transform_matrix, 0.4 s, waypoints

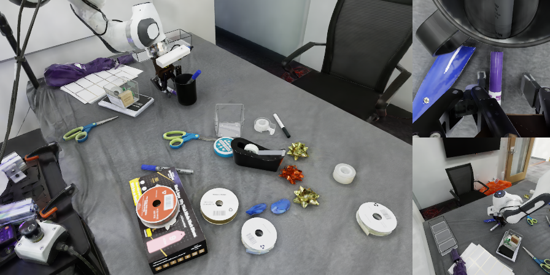R 679 175 16, 9 -19 -98, -99 -13 -7, 47. Camera 264 -724 629, 40 63 -67, 82 -57 -6
matrix: 0.119 -0.989 0.092 0.679 -0.973 -0.135 -0.189 0.175 0.200 -0.067 -0.978 0.016; gripper: 0.047

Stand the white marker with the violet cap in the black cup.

matrix: 0.119 -0.987 0.110 0.690 -0.974 -0.138 -0.182 0.178 0.194 -0.086 -0.977 -0.001
